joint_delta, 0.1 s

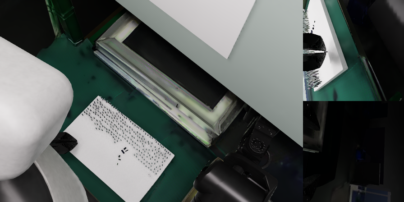R joints -2 -10 -1 -120 -8 41 8, 596 -226 277, 96 15 -25, 17 -99 3, 92. L joints -42 59 -134 -126 -132 15 -64, 130 123 34, 56 -32 -76, 50 86 1, 2. Camera 135 -197 975, 26 23 -94, 67 -74 0

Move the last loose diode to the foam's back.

L503496501510504505505498
